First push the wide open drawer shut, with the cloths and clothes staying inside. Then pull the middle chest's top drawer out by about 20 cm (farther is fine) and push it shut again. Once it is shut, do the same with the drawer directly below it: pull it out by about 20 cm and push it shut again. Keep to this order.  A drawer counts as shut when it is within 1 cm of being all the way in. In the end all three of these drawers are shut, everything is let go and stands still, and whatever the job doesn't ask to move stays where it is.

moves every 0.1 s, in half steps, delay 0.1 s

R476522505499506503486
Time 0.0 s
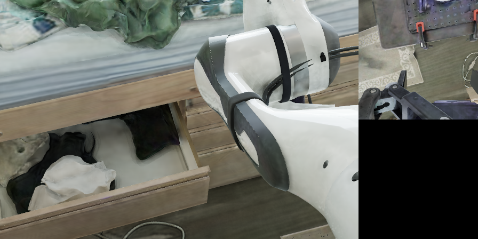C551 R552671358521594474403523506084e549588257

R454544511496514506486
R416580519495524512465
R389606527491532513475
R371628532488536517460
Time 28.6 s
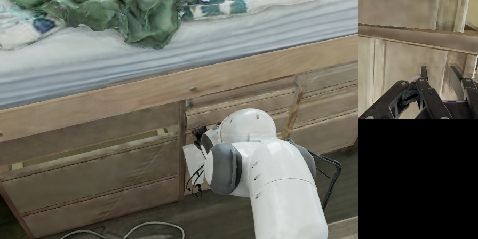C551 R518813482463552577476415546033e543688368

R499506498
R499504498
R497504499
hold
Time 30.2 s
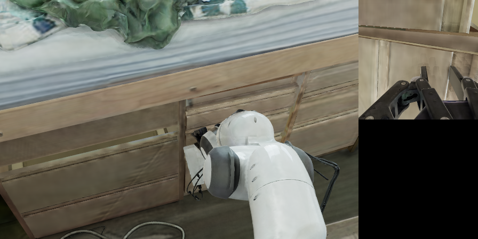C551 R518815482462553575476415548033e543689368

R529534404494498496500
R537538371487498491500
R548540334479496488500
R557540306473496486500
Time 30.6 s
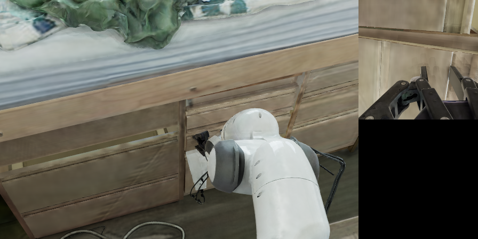C551 R519815477460551576476414545033e545685369

R562540281470496484500
R568540265469496482500
R569540257469496482500
R570538255469496482500
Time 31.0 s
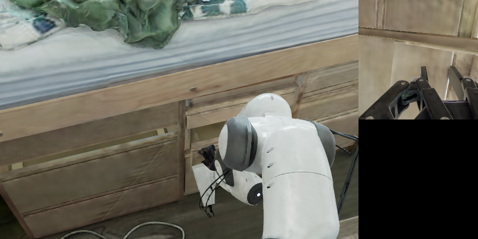C551 R525815457460559570471419551033e551670372

R565536268472496483500
R561534283474496484500
R552532315480498485500
R544530343485500487500
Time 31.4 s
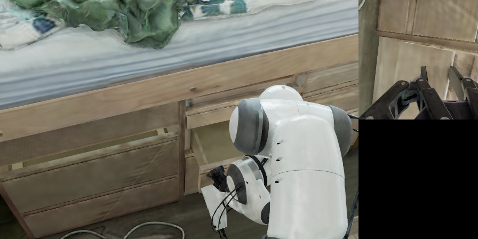C551 R531816435460566564467425557033e554661373

R527526400488500490500
R514522446491502491500
R507516477493502490500
R502510490494502492500
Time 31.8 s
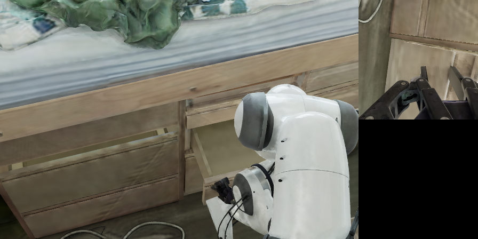C551 R533816428461568562466426558033e556657372

R502510490494502492500
R502510490495502494500
R500510491497502493500
R500510491497502495500
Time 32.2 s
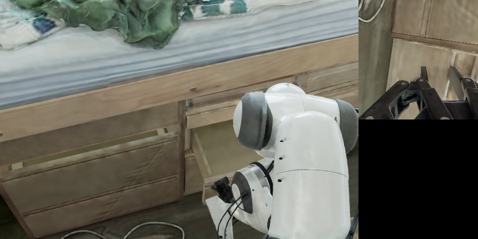C551 R533816428461569561465428559033e555657372

R500510491497504495500
R500510491497504495500
R500510491497504495500
R500510491497504495500
R500510491497502495500
R500510491497502495500
R500510491497502495500
R500510491497502495500
R500510491
R500498496
R498484501498504496500
R494480519501504497500
R487478537504506500500
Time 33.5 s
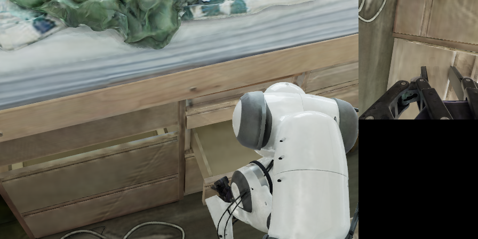C551 R533816429462570561464428560033e555657372

R475478577508506503500
R462482605512508505500
R447482648518508509500
R440482683523510511500
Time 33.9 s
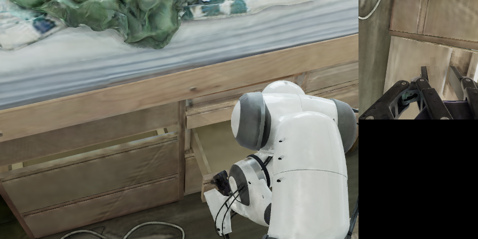C551 R532815435463569562465428560033e554658373

R434482699526510512500
R433482701527510514500
R439482685526510512500
R444486668523508511500
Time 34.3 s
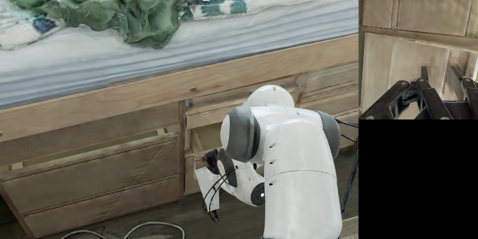C551 R524813461462561570471421553032e549670372

R456490637518508509500
R463492616515506508500
R470494590512504505500
R476494570509502505500
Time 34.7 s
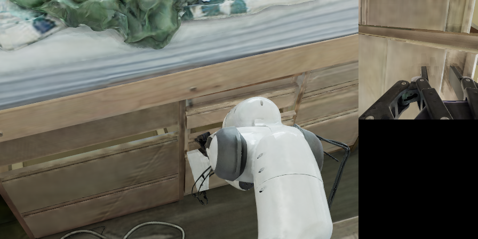C551 R520813477462556574474417550032e545681370

R481494552506502504500
R485494538506502504500
R488494530505502502500
R490494525
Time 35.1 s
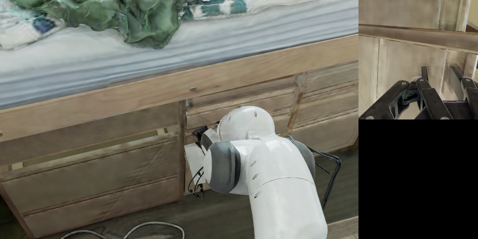C551 R518813481462555574475417549032e543687369

R491494522
R490492520
R492490520
R491490518
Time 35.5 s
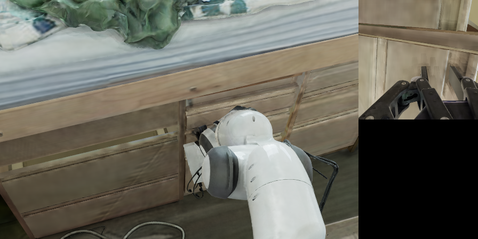C551 R518814483462555575474416549032e542690368

R495488507
R497486499
R501482484e506450517
R505478469e513430523
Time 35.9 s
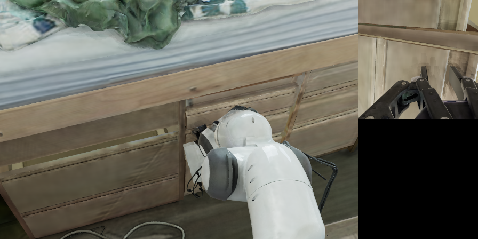C551 R517814483462555575475416548032e542689368

R514472446
R520464428
R529450408504500500540
R535438394505500502540
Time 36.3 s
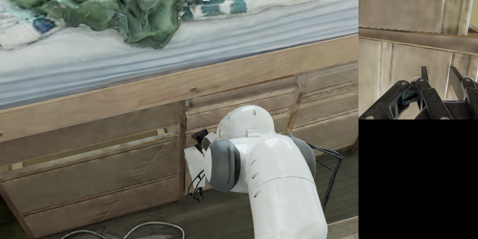C551 R518814477461553575476415548035e544682370

R535428389507498501540
R533420390507498501539
R524422408507500501531e562376508
R516426423507500501522e556396502
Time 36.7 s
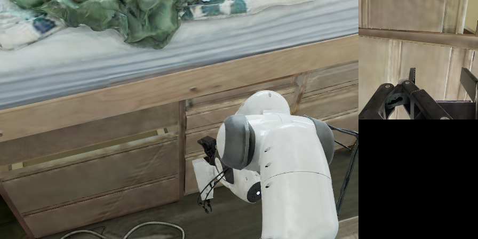C551 R524809464459551575477414546070e550669372

R506438448506500499513
R497448466506500499500
R490458478506498499500
R487464486506498499500
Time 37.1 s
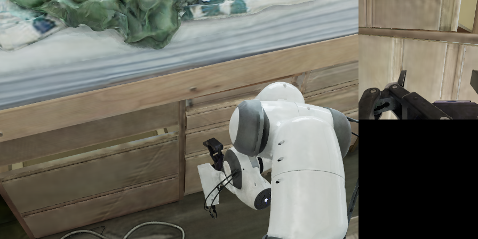C551 R526805459459551576478414546084e554662373

R488468488508498498500
R490470489508500498500
R497476488
R501486488
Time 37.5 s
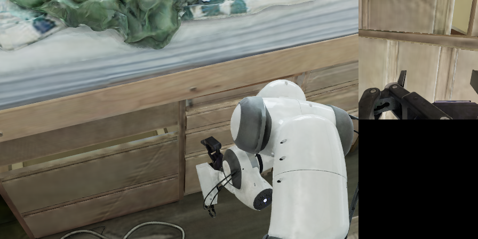C551 R524802459458549576477413544084e554661373

R504494489
R504500494
R501504497
R498506501
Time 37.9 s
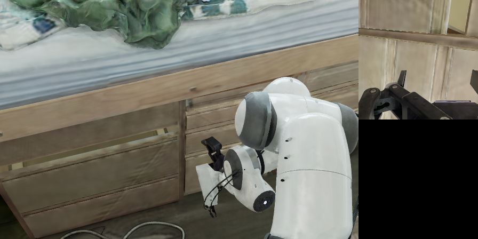C551 R525801457459549577477413543084e556658372

R499504503
R499504503
R499504503
R499504503
R499504503
R499504503
R499504503
R499504503
R499504503
R499504503
R499504503
R499506503
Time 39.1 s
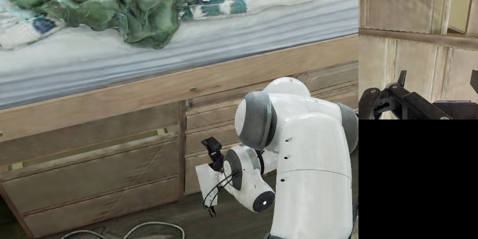C551 R524800457459549577477413543084e556658372

R501506502
R500506500
R502504499
hold
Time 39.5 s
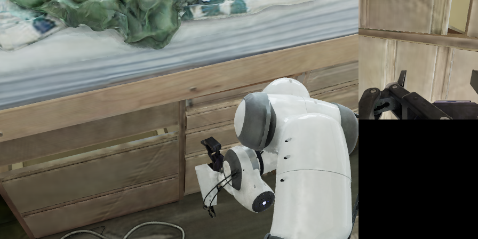C551 R524801458459549577477413543084e556659372

hold
hold
hold
hold
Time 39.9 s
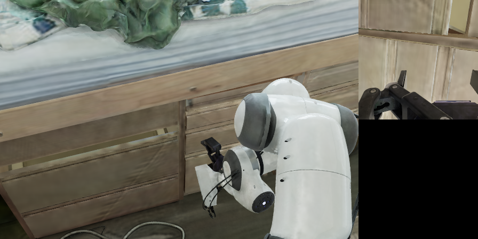C551 R524801458459549577477413543084e556659372

done
